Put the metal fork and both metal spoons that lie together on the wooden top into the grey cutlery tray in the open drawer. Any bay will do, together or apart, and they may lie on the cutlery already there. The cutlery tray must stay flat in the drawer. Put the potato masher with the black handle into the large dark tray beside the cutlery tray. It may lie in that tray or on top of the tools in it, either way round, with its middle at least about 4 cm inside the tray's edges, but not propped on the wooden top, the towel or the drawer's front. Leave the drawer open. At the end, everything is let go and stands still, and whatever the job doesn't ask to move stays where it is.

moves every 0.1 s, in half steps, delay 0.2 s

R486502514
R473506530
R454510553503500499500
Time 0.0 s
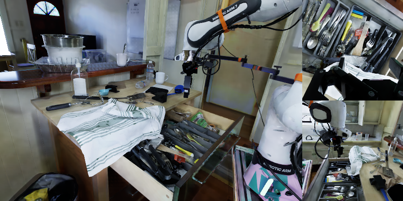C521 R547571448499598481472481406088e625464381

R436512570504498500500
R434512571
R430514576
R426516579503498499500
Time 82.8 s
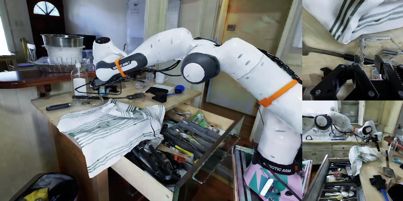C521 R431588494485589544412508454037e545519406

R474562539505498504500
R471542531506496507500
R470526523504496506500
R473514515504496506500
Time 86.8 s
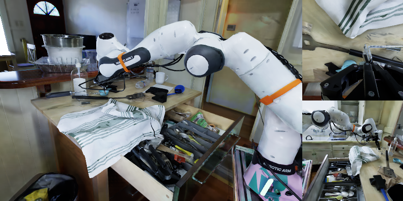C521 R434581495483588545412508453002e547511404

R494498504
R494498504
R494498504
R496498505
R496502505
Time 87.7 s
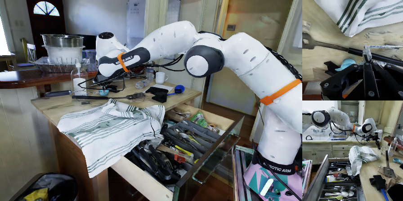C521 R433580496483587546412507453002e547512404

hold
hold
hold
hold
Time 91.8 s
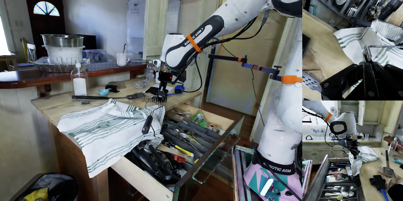C521 R520585471490598515483513402002e603466390

R599520451494478498498
R594536451496484500498
R588548455497488501498
R578552460501492503498
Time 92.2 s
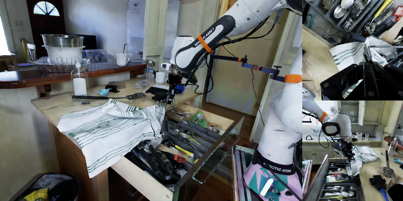C521 R534589466493599510492509401002e610464388

R561566466502492505498
R547578469502494505498
R535580475502494505498
R525590480502496505498
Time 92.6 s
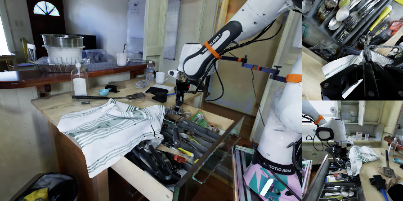C521 R541597462493599509493509401002e611464388

R519596484502496505498
R514594486
R511592489
R509584493
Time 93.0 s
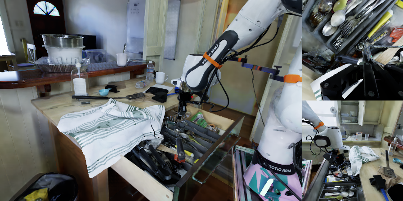C521 R544611460491599509494509401002e604466392

R510572495
R508552497
R507542498
R505532504
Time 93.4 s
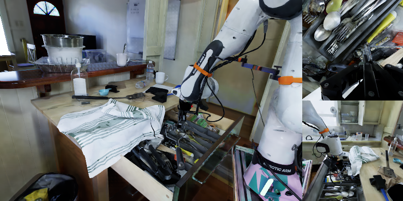C521 R545621458491599509494508400001e595469396

R506528507
R507526509
R509524510
R510522508
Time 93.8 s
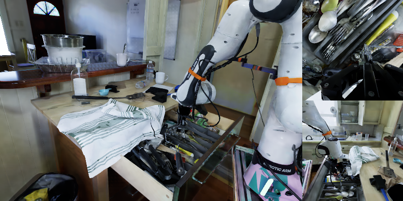C521 R545626458491599508495508400001e590471398

R510520508
R510520508
R510516508
R510510508
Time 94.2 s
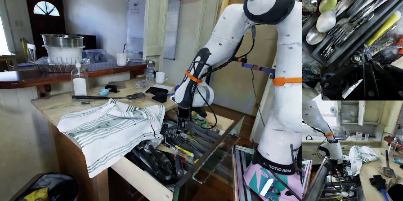C521 R544629458491599508495508400001e587472400

R512504509
R510500506
R510498506
R511498504
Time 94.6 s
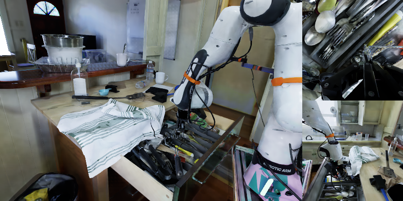C521 R544630458491599509495508400001e586473401

R512498502
R513500501
R510500497
R506500496
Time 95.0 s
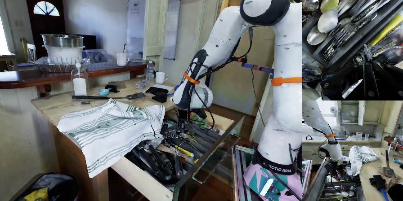C521 R545630459490599510495510401001e586473402

R502498494
R500498496
hold
hold
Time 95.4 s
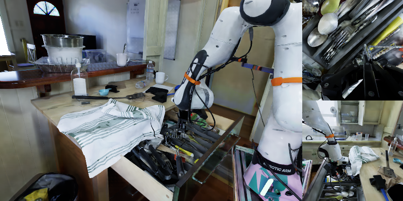C521 R546630459491599510495510401001e586473402

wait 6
R500506500
R500518500498502499498
R500524500
R501528503501502498498
R502530505
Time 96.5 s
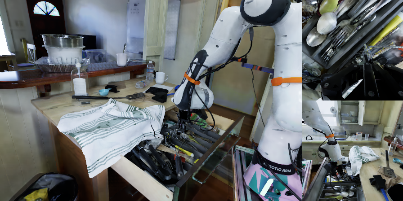C521 R545630458490599510494509401001e586473402

R502528507
R502524507499500497534
R501520509499500497534
R498516510500500500532
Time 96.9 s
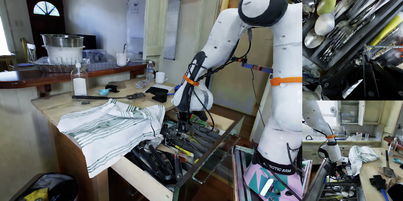C521 R546632458490599510493510401008e586474403

R498516510500500500523
R498516510501498498514
R498516510499498497506
R497514507
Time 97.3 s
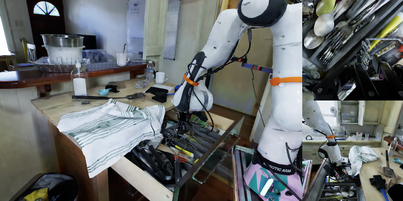C521 R546632458490599510493509401036e585475404

R500510506
R501506503
hold
R504498501
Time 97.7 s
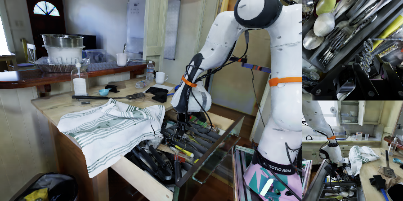C521 R545634459491599510493509401035e584476405

R502496501
R503494499
R501476498
R500456496
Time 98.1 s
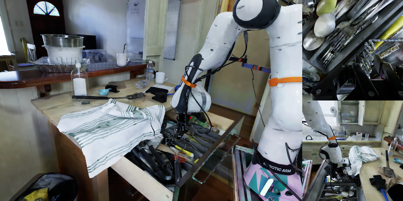C521 R546634459491599510493509401035e584476405

R498418493500500500540
R495386485497502501540
R497360475497504503540
R500348466493506506540
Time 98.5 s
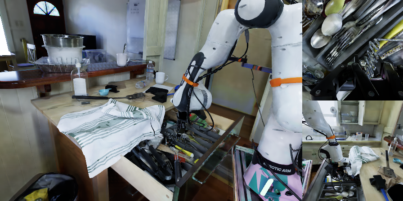C521 R545626463493599513496512401051e590472400

R506344462493506506533
R509346461493506506524
R509388465493504506515
R512430468496504505507
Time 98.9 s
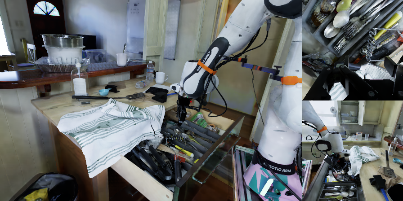C521 R544605462492599512495511401085e606466391

R515470474
R515494478
R512502481
R510500487
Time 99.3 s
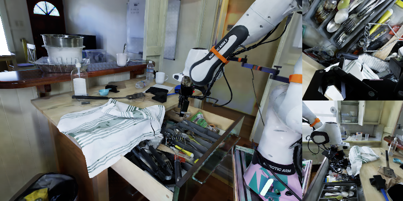C521 R544599461490599511495510401088e616464388

R506498490
R503494493
R502494494
R500494496
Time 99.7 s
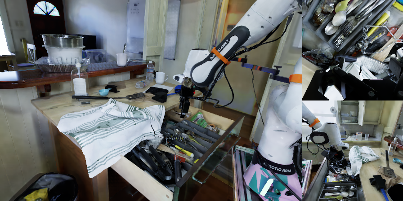C521 R545599459491599510494510401088e617464387

R499496497
hold
hold
hold
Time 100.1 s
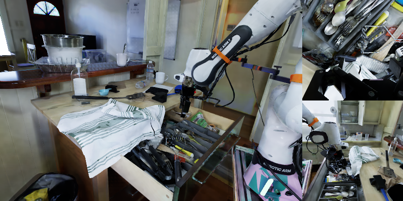C521 R546599459490599510493510401088e618464387

hold
hold
hold
hold
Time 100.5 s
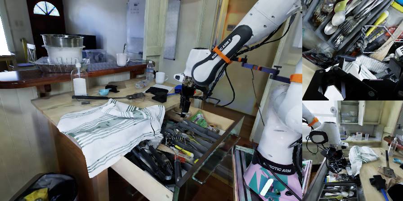C521 R545598459490599510494510401088e618464386

hold
hold
hold
hold
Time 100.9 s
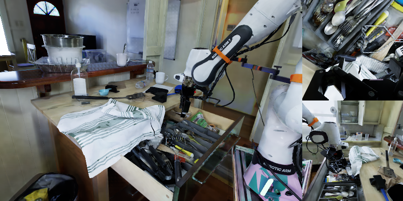C521 R545598459490599510494510401088e618464386

hold
hold
hold
hold
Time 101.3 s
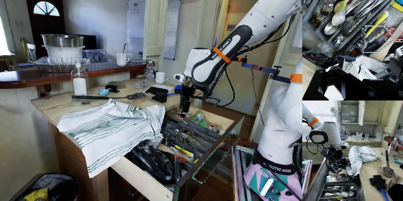C521 R545599459490599510494510401088e618464386

done
